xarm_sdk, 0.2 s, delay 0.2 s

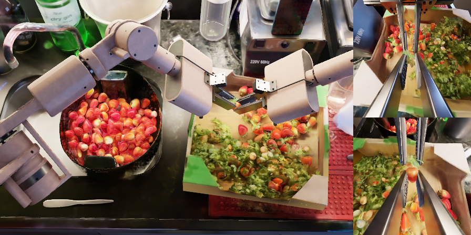R 510 -155 81, 5 70 -71, 100 -8 -1, 13. L 512 -123 103, -7 -71 -71, -100 9 1, 13. Camera 66 18 896, 46 -2 -89, -4 -100 0
right.set_servo_cartesian([510.0, -154.5, 81.4, -179.2, -44.9, 84.6])
right.set_gripper_position(136)
left.set_servo_cartesian([511.7, -123.1, 102.9, 179.4, -45.1, -94.6])
left.set_gripper_position(134)

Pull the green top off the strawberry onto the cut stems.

right.set_servo_cartesian([510.2, -154.6, 81.6, -179.1, -44.8, 84.5])
right.set_gripper_position(121)
left.set_servo_cartesian([513.7, -112.0, 112.2, 179.6, -45.1, -95.1])
left.set_gripper_position(93)
